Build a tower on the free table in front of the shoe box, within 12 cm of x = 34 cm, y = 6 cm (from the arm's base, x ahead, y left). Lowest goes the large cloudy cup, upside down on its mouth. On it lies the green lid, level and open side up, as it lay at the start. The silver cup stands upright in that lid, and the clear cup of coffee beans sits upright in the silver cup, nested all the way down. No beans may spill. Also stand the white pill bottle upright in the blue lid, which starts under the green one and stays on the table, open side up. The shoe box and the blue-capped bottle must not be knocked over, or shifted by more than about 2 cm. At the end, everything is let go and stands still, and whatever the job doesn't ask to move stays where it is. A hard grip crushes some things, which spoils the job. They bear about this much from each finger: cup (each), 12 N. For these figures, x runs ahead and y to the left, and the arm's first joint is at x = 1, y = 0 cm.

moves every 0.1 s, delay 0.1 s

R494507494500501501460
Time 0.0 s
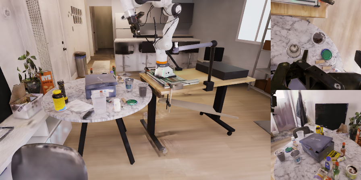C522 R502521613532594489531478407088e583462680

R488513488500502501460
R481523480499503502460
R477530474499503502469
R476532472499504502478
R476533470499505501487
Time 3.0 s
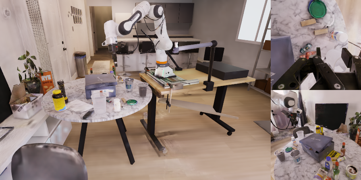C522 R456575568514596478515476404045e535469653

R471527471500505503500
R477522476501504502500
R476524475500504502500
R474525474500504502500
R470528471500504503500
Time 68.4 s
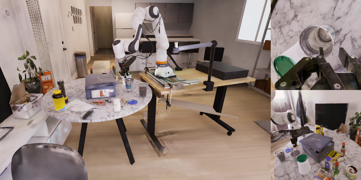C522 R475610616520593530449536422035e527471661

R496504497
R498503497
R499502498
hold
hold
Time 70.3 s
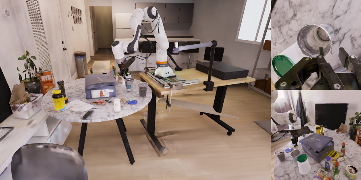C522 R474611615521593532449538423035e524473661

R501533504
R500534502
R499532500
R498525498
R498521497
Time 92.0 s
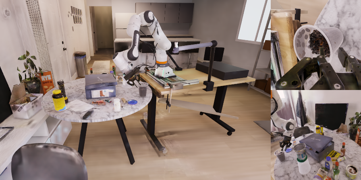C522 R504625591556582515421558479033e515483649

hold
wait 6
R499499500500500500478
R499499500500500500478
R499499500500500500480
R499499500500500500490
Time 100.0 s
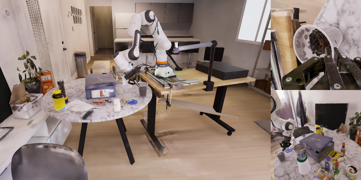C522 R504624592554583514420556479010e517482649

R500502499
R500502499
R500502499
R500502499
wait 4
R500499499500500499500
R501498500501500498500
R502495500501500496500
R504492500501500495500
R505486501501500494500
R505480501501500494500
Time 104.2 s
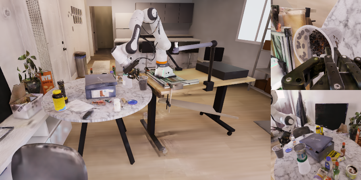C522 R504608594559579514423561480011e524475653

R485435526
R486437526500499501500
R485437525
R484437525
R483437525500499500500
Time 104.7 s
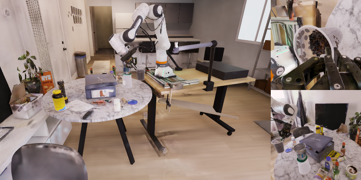C522 R498586603558580515423560479011e536467659

R481438526
R479440528
R476444532
R473448537
R471458540500499501500
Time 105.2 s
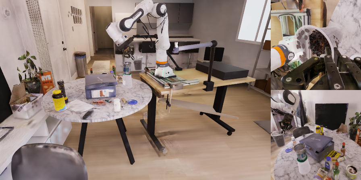C522 R492565613558580514423560478011e545464662

R470466543
R473475539502498502500
R473482540503498501500
R471485541503498502500
R473488539503498501500
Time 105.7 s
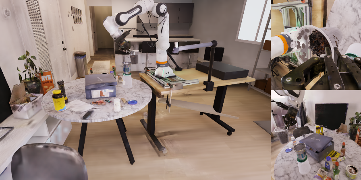C522 R484556626557581513423559476011e547463665

R471491541502499501500
R470494544502499501500
R471496541503499501500
R472498539503499501500
R474499534503499501500
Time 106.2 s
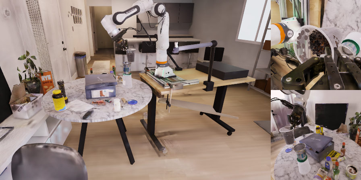C522 R476554639556582513421557476011e546463667

R476499530503499501500
R477499526503499501500
R479499522503499501500
R481499519503499501500
R482499517503499501500
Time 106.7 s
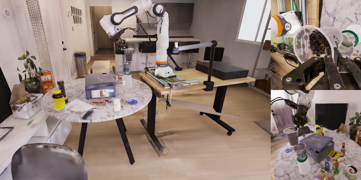C522 R471554647555583513421556475011e543463668

R483499516503499501500
R483500516503499501500
R483500517503499501500
R483500517503499501500
R485500515503499501500
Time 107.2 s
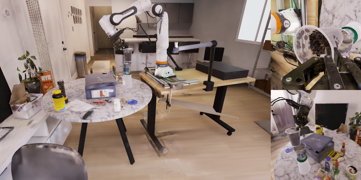C522 R469555650555583513421556475011e542464669

R486499512503499501500
R488499510503499501500
R488499509503499501500
R489499509503499501500
R489499509503499501500
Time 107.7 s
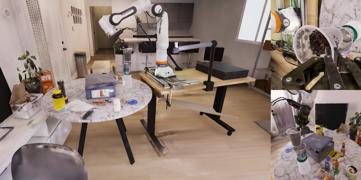C522 R468555651555583513421556475011e542464669

R490500507
R493500504
R497500501
hold
R502499499
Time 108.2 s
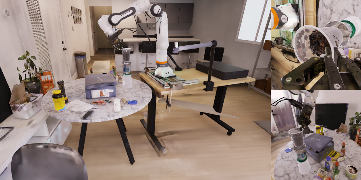C522 R465555654554583515421556476011e540465669

R503498499
R503498500
R502498500
R502499501
hold
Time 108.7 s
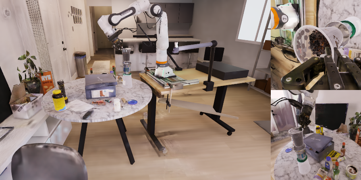C522 R465555653554583515421556475011e539465669

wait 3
R501510499
R501520499501500501500
R501533499
R499544498
R499550499
R499550499
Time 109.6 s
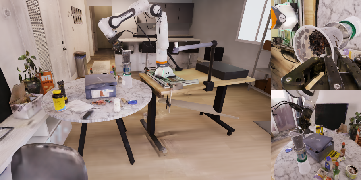C522 R466561653554582516421557475011e538465669

R499538499
R499531499
R498527499501502502500
R498520498501502503500
R498521498501502503500
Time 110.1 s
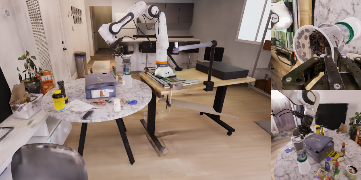C522 R466572654555582516422557474011e534467669

R498521498501502502500
R499521499501502502500
R499518499
R498517499501502502500
R498516499501502502500
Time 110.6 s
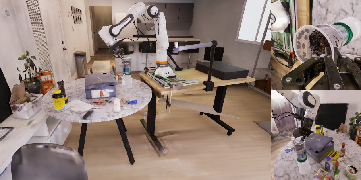C522 R466577654555582516422557475011e533467669

R498517498501501503500
R499518498501501503500
R499517498501502502500
R499513499
R499511499501502502500
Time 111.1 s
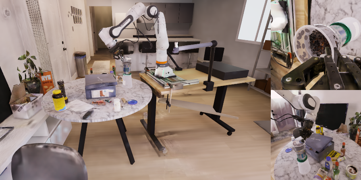C522 R466580653555582516422557474011e532468669

R498509499501502502500
R498508498501502503500
R498508498501502503500
R499507498501501502500
R500506499
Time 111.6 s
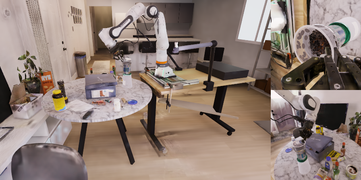C522 R466581653554583516421556475011e531468669

R501504500
R500503500
hold
hold
hold
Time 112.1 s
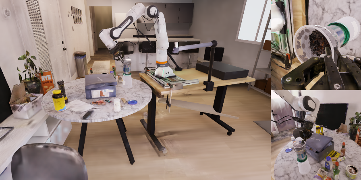C522 R466583653554583516421556476011e531468669

hold
R500499500500500500517
R500499500500500500517
R500499500500500500515
R500499500500500500506
hold
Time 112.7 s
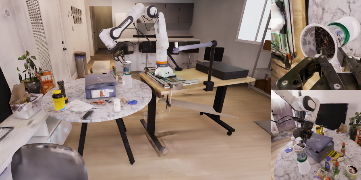C522 R466583653554583516421556476028e531468669

hold
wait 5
R494490497
R488481493
R487479479498497501500
R490482465497494502500
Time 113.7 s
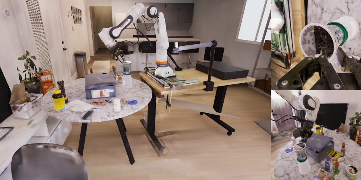C522 R464581653552584516420555476028e531468668

R495487455496492502500
R500493448495490502500
R502497446495490502500
R502500446494490502500
R500502458494493502500
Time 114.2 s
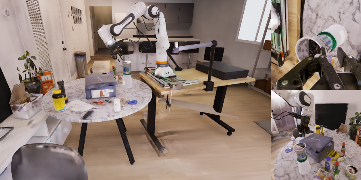C522 R462576638546587520421550465028e532468665

R499506458494494502540
R498509456493493502540
R498511449493492502540
R499510456493494501540
R499513455493493501534
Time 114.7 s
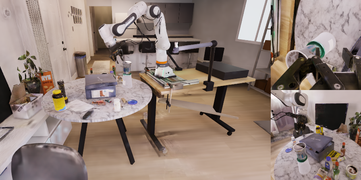C522 R462577623539590521423544454052e532468662

R498515454493493501525
R498517450493491502516
R499515458494493501508
R499517458494492501500
R497518458494491502500
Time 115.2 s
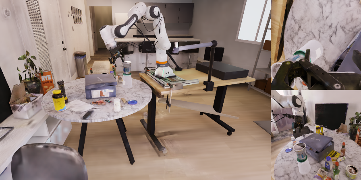C522 R462581608534592519426538444082e530470658

R496521454494490502500
R496518462495491501500
R496519461495491502500
R495519459495490502500
R495521454494489503500
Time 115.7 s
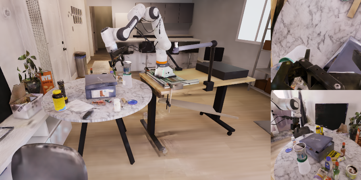C522 R462586594528594517431532436082e527473654

R496517462495491502500
R497518461495490502500
R496519459495490502500
R496521454495488502500
R497518461495490501500
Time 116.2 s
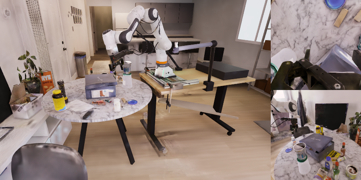C522 R462592581521596515436526427082e523477650

R497520460495490501500
R495520458495489502500
R495522454494488503500
R496519461495490501500
R498520460495490501500
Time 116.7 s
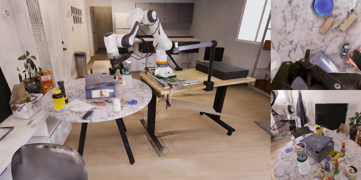C522 R461597566515598513444519420082e520482644

R496520458495489502500
R496522453494488502500
R497519461496490501500
R497523461496490501500
R496526459495489502500
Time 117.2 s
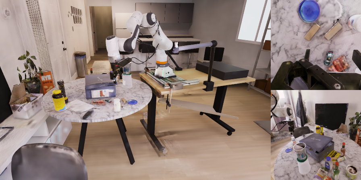C522 R462602553510599510452513413082e517488638

R495529456494488503500
R496526464495490502500
R496528466496490502500
R494528469496490502500
R493528471496491502500
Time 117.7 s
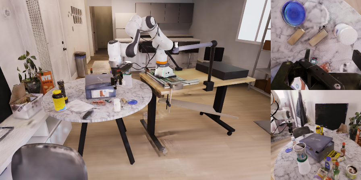C522 R462610540505600505462507408082e515495631

R494527474497492502500
R494524478497493502500
R494521482498493501500
R494518485498494501500
R494516488498495501500
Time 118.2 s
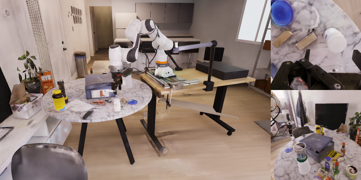C522 R462617532502600502468503405082e513502627

R494515490499495501500
R495515491499495501500
R496514491499496501500
R496515491499496501500
R496513493499496500500
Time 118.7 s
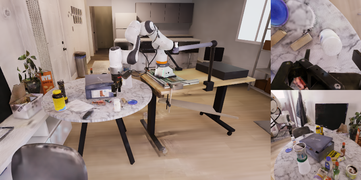C522 R461619529500600501471501404082e513505625

R496511495499497500500
R495509497
R496507498
R496507499
R496507499
